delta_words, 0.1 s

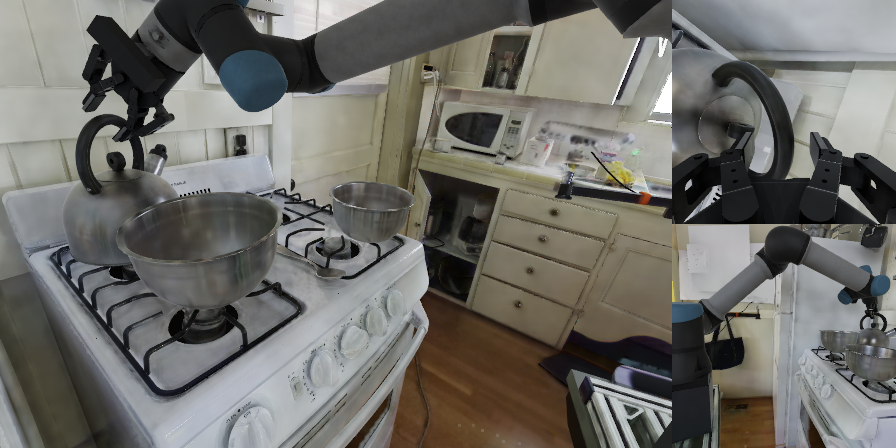R -362 89 552, -73 67 12, -67 -74 6, 50. Camera 340, 3 41 91, 100 -6 0

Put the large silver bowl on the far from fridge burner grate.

R right 12 up 12 near 2 open 1
